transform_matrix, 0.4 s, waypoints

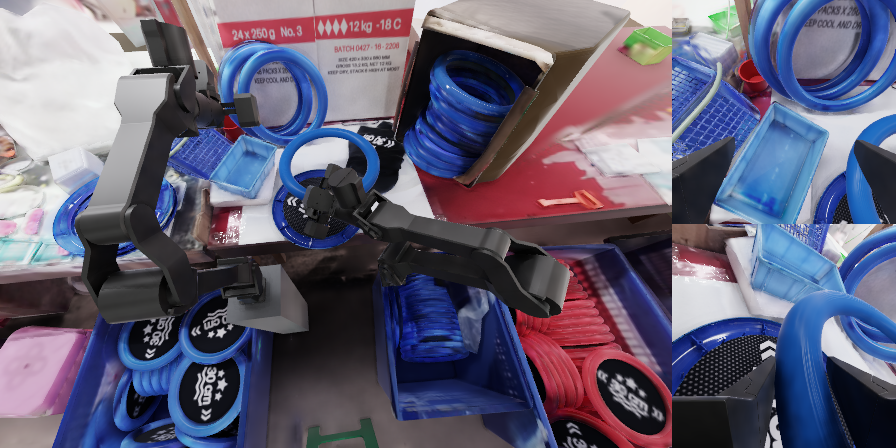R 209 13 123, 66 61 -45, 75 -44 50, 32. L 347 191 279, 76 1 -66, 1 -100 0, 86. Camera -151 -10 624, 47 -7 -88, -12 -99 1
right matrix: -0.109 0.747 0.656 0.209 0.662 -0.438 0.608 0.013 0.741 0.501 -0.446 0.123; gripper: 0.032
left matrix: 0.655 0.015 0.755 0.347 0.010 -1.000 0.011 0.191 0.755 0.000 -0.656 0.279; gripper: 0.086

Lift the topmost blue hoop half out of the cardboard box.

right matrix: -0.123 0.757 0.642 0.205 0.659 -0.421 0.623 0.017 0.742 0.500 -0.447 0.117; gripper: 0.025
left matrix: 0.655 0.015 0.755 0.347 0.010 -1.000 0.011 0.191 0.755 0.000 -0.655 0.279
